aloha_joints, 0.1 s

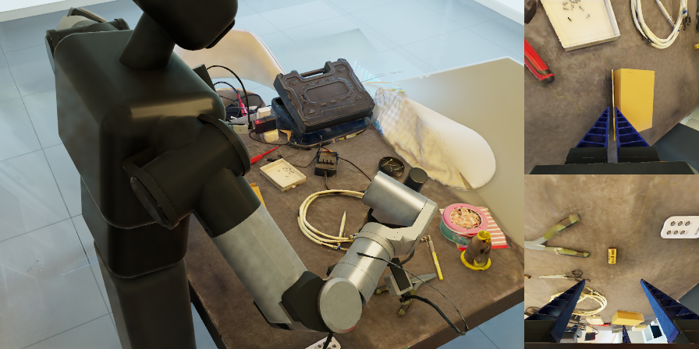R joints -26 -41 14 -99 -58 95 27, 338 -218 74, 0 21 -98, -100 0 0, 103. L joints -8 73 -36 -111 80 41 80, 273 238 43, 20 -46 -86, -26 -88 40, 12. Camera -250 -803 1019, 40 66 -63, 86 -52 0
[-0.142, 1.282, -0.627, -1.937, 1.397, 0.712, 1.397, 0.12, -0.454, -0.712, 0.243, -1.735, -1.009, 1.649, 0.472, 1.00]

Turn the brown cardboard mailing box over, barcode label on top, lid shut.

[-0.143, 1.271, -0.634, -1.929, 1.386, 0.709, 1.395, 0.12, -0.454, -0.712, 0.243, -1.735, -1.009, 1.649, 0.472, 1.00]
